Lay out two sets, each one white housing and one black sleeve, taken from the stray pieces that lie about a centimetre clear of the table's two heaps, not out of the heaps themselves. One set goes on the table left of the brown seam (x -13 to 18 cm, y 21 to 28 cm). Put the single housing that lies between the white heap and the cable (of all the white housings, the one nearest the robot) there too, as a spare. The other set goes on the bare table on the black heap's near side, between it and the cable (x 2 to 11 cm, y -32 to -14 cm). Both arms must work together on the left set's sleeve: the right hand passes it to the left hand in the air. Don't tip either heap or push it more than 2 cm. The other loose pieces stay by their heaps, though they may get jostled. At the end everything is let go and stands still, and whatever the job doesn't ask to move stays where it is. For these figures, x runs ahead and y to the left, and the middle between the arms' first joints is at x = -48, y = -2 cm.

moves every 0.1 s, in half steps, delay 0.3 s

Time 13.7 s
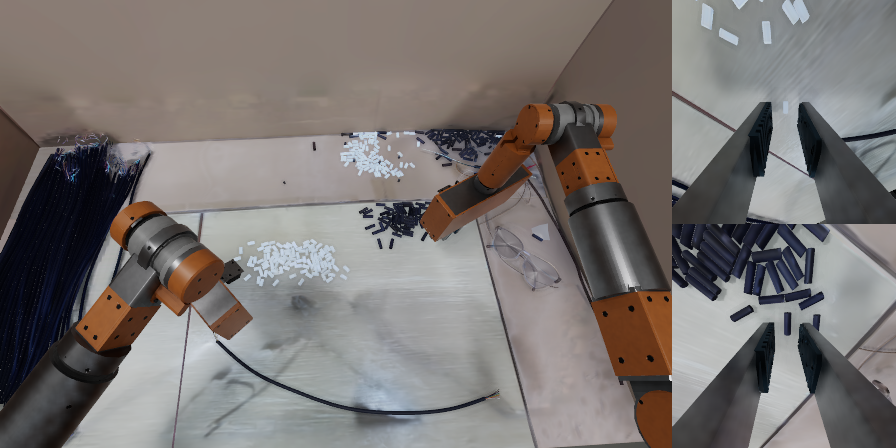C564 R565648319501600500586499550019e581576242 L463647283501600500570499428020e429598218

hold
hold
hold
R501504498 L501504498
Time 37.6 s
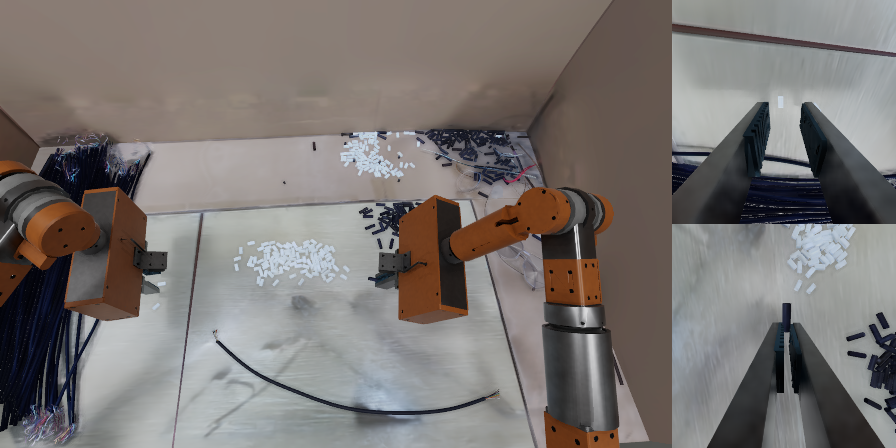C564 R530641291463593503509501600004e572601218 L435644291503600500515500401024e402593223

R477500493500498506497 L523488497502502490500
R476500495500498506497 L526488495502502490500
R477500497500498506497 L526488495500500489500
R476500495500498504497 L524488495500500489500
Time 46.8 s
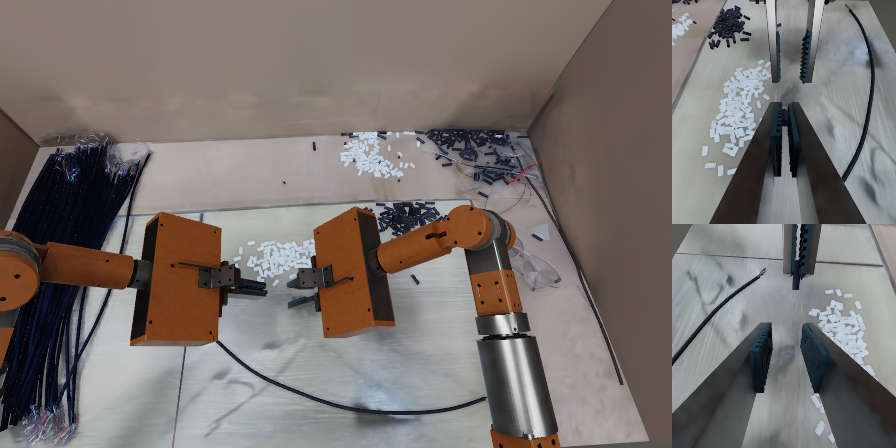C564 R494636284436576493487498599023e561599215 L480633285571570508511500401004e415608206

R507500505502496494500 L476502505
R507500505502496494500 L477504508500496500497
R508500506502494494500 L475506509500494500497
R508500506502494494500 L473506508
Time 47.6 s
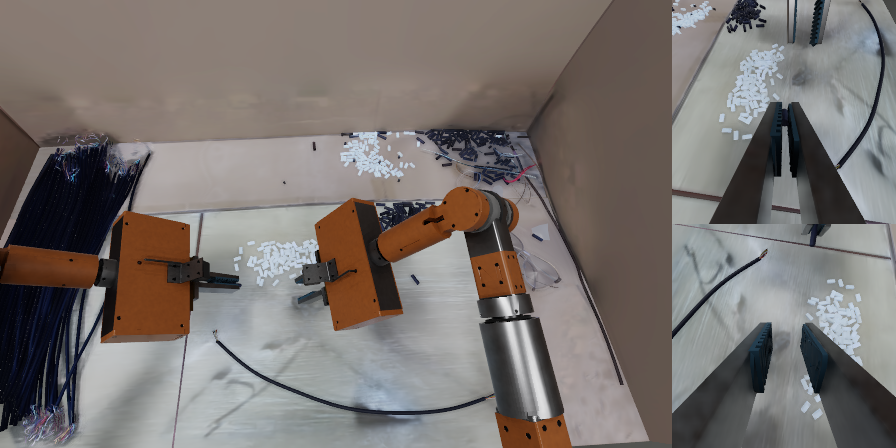C564 R498637286443582491479496598023e562596220 L469635288571570513518500402004e409609205

R508500506504494495500 L475506509500494500497
R508502506504494495500 L473508508500494500497
R508502506502496494500 L473506508501496498497
R508502506502496494500 L475508507499496497497
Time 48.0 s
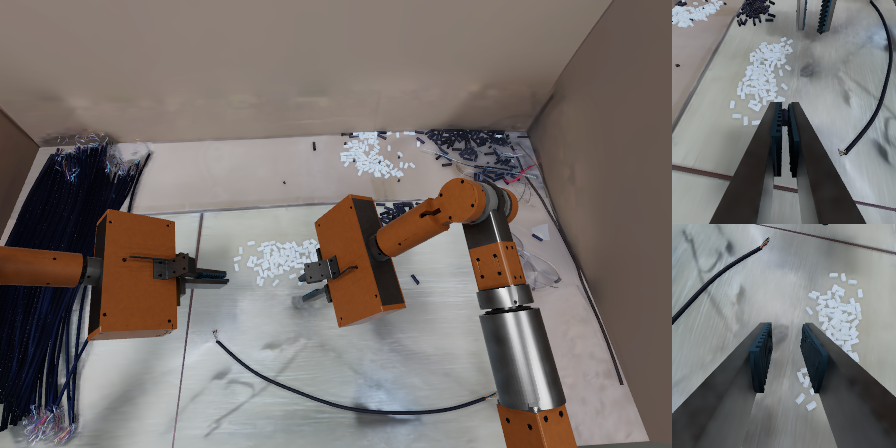C564 R499637287446584491476495597023e563594222 L465635290570569515521500402004e407609204

R507502505502496496500 L477506508
R507500505502496496500 L477506508500496500497
R507500505502494494500 L473508508500494500497
R507502505502494494500 L473508508500494500497
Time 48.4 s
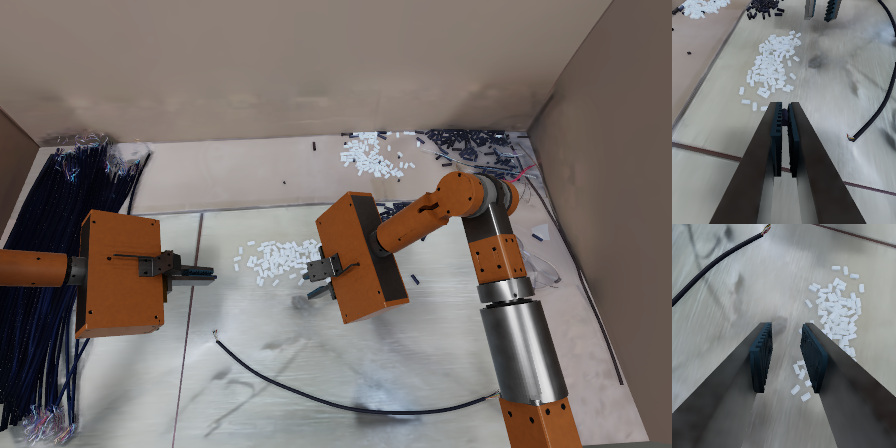C564 R501638288450586491472494596023e563593223 L459637291571569517525499403004e405609203

R508502506502494494500 L475508509
R508502506502494494500 L475510507500496500497
R506502507502496494500 L478508506
R507502505502496494500 L477506508500496500497
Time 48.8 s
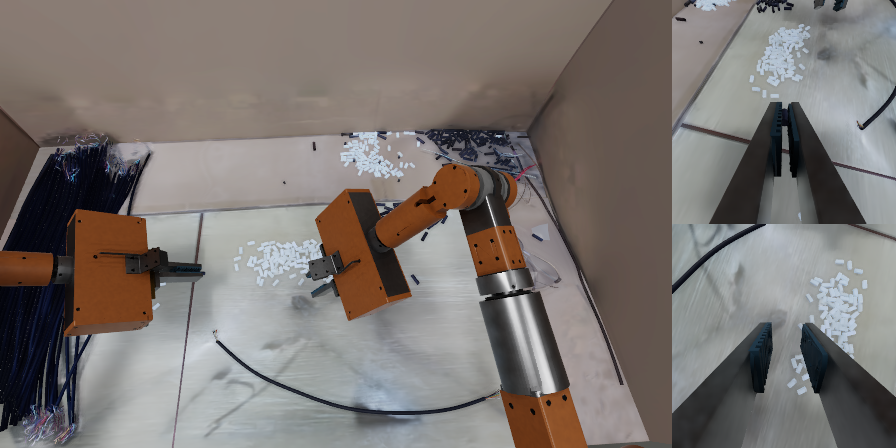C564 R503638289454588490468494594023e564591225 L453639293570568520528499404004e402609203

R508502506502494494500 L475508509500494500497
R508502506502494494500 L475510507501494498497
R508502506504496495500 L475510507
R506502507504496495500 L475512507500496500497
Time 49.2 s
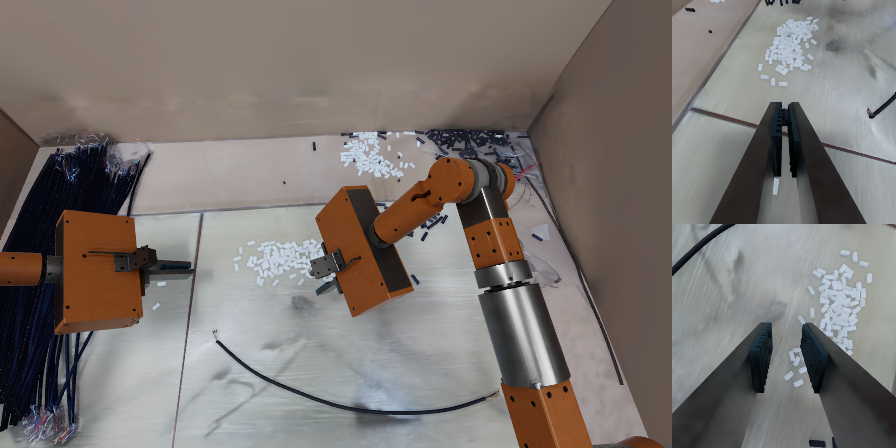C564 R504639290458590490464494593023e564589227 L448640295569568523532500405004e400609202

R507502505502496494500 L477508508
R508502506502494494500 L477510508500496500497
R508502508502494494500 L477512508500492500497
R510502508503494493500 L477512508500494500497
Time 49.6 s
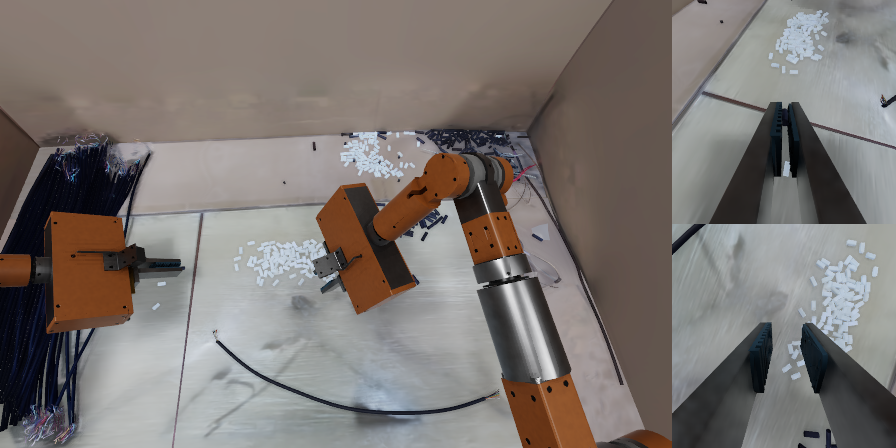C564 R506639291462592491460493592023e564588228 L443642297569568525535499406004e398609202

R510502506503492493500 L477514508500494500497
R507502505502494494500 L478512506
R511506509504492491500 L482512506501492498497
R518508514505488487500 L480518507501488498497
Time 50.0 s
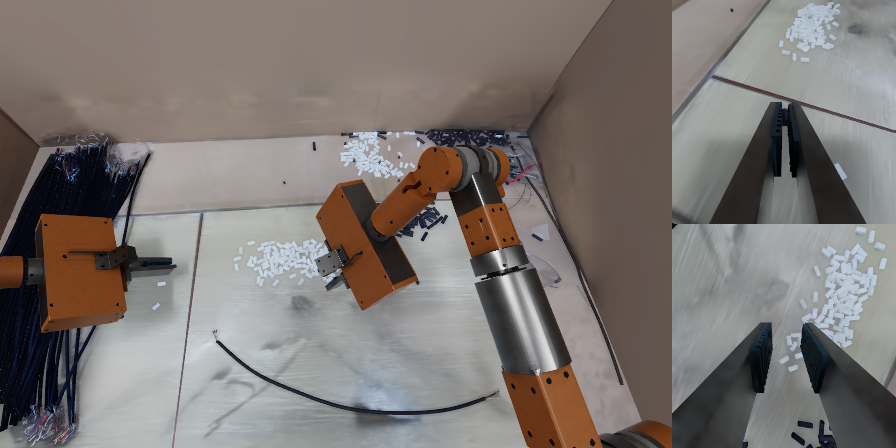C564 R508640293467594490456493589023e564586230 L439644298568567528539500408004e397609201

R513504510504492491500 L488512502500492500497
R513504510504490491500 L496510500
R518508514508486486500 L497512501501496498497
R519508517509486484500e487484505 L498508499499498497517
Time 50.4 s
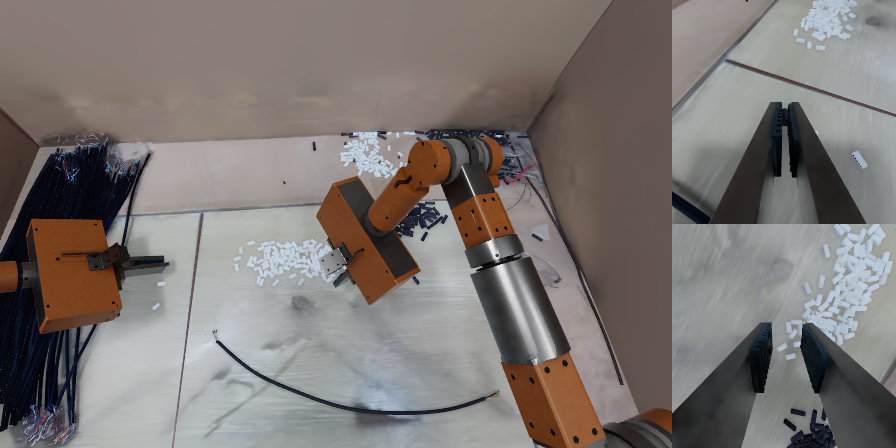C564 R511641295475596491449494586023e564583232 L434648300566567533545500411004e397610199

R519510517506486485500 L499502497498500499517
R516510513506486485500 L499492502500500500510
R518512514507484483500 L500488500
R511510509505488487500 L498480499500500500540
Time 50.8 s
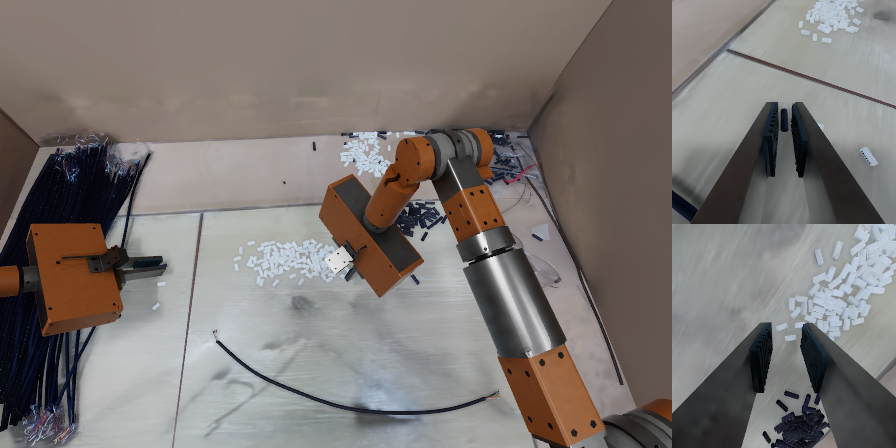C564 R516643298487599494440496580023e563580234 L434649300566567534547499411020e397611198

R507506505504492491500 L496476498500500500540
R503506503503492493500 L496476500502500501540
R503504503503492493500 L496480500502500501540
R502506501 L496482498500500500533
